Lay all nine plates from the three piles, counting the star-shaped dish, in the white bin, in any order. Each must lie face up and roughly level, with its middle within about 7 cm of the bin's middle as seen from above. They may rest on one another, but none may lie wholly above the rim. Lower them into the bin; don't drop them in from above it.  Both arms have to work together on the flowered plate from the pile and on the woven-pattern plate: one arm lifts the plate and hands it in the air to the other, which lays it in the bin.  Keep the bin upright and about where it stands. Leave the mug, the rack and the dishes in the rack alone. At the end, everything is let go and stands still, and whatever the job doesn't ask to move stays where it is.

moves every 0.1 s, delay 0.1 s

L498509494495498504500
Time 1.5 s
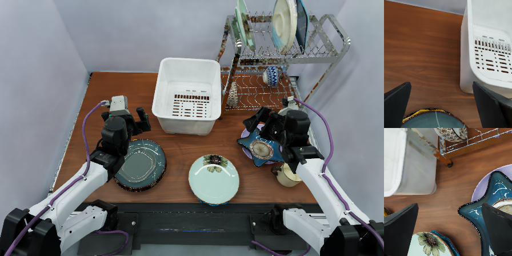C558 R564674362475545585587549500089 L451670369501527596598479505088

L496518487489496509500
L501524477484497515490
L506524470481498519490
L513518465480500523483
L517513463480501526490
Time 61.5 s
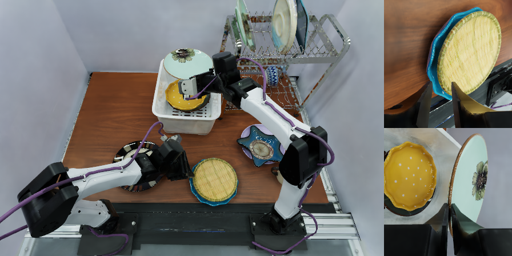C558 R505652398430547554487418555005 L503704323553579531582443502027

hold
R501514504496502498496
R502526507493504496496
R500539507490505495496
R498552507487505493496
R497562505484504493496
R498565503483503493496
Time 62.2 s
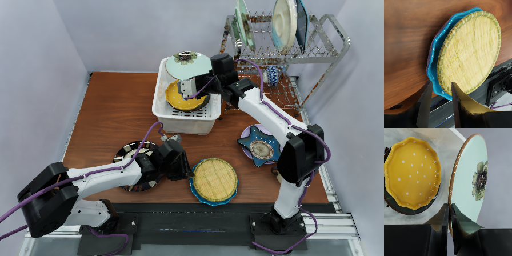C558 R506657400433551554488421560005 L503704323553579531582443502027

R498562501484502494496
R499557500485501495496
R499550500487500496496
R499547500489500496496
R498543498491499497496
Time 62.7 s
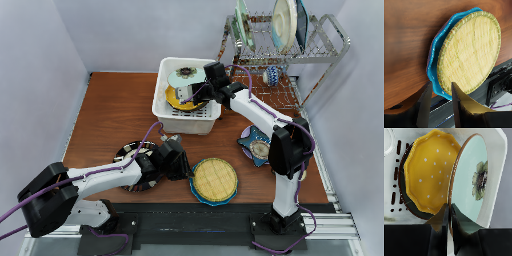C558 R506672401437560549487429569005 L503704323553579531582443502027

R499540496492499497496
R499538495493499498496
R499538495493499498496
R499534496494499498496
R499529496494499498496
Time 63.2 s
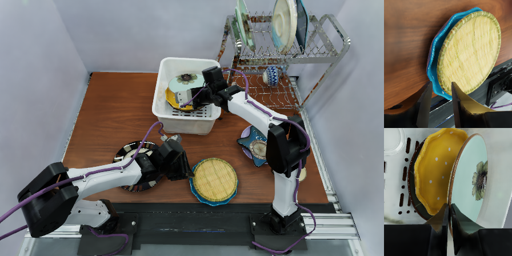C558 R506680401438563547485432572005 L503704323553579531582443502027

R499525497495499498526
R498522497495499499526
R499523496494499498523
R501528492492499497500
R502530491491499496500
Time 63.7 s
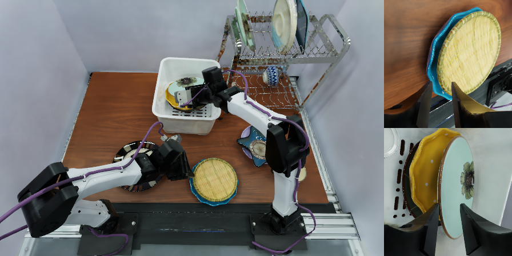C558 R505680402437560549487430570030 L503704323553579531582443502027

R502529491491499496500
R503525491492499496500
R503516493494499498500
R501505496498499499500
R500499498
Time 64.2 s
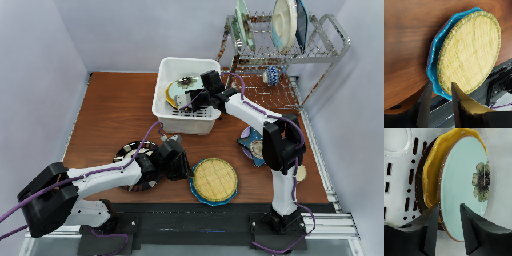C558 R505687401438565544484435574030 L503704323553579531582443502027

R500498499
R500498499
R500498499
R500498499
R500498499
R500498499
R500498499
R500498499
R501498499
R501498499
R501498500
R501498500
R501498500
R501498500
R501498500
R500498500
R501498500
R500498500
R500498500
R500498500
R500498500
hold
R501498500
hold
R503492492500501500500 L506504501
R505485485499502499500 L511507503501500499500
R507472479500503499500 L514509504
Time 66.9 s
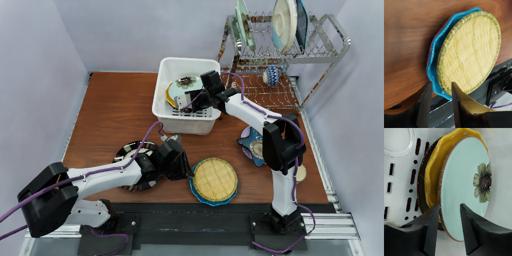C558 R505687400438566543483435574030 L503704323553579531582443502027

R508458477503504500500 L516511504
R512445468506506500500 L516512505
R513443459507508499500 L516512505501498498500
R514450444507509497500 L516514504501498498500
R515455436507509497500 L515516503500497499500
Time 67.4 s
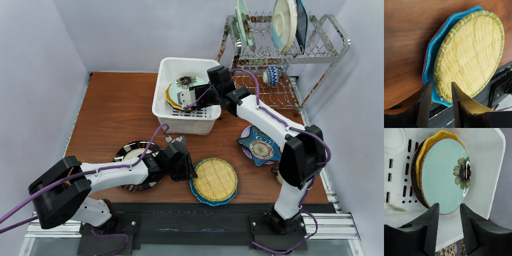C558 R509665391438559552487427567030 L507708323554579529583444501027

R517472427505509496500 L514514500500498500500
R518485424504509496500 L512512499499499501500
R520496423504508496500 L505501501
R521501424504508496500 L499492503
R523501425505506498505 L494487505502497498500
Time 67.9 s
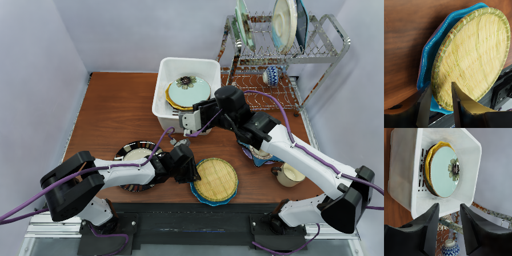C558 R512649360438551560489419558030 L510711322553580528583445501027

R524499427506504500505 L492482507503497496500
R522502434506502502505 L498490507503497496500
R520505442505501502500 L502504505501498498500
R514509461503501501500 L505520499
R510512475501502498500 L508527498498499502500
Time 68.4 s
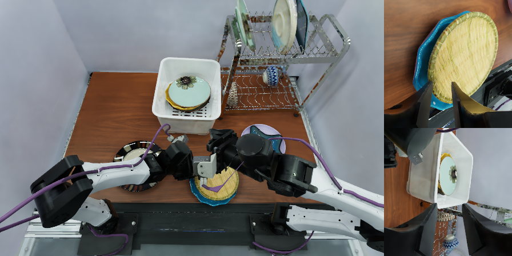C558 R517643331430540560492413548035 L510706324556577532581441500027

R507515492499505496500 L507527497498499502500
R504516499499505495500 L506524495498499503500
R502517503498505495500 L503517497
R501516503498505495500 L501513498
R501514503498504495500 L500510500499498501473
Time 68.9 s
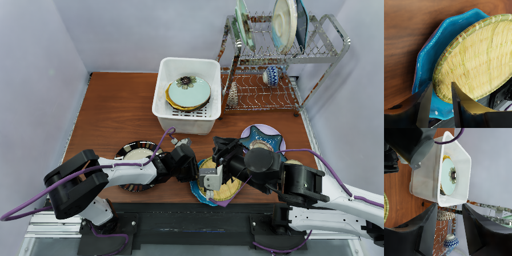C558 R519643324428537559493411546035 L512712323555578530582443500027

R500513503498504495500 L500509500499498501473
R500512502499503496500 L500509499499498501483
R499509501499502497500 L499510499
R499507500 L499509498
R499504500 L498507498
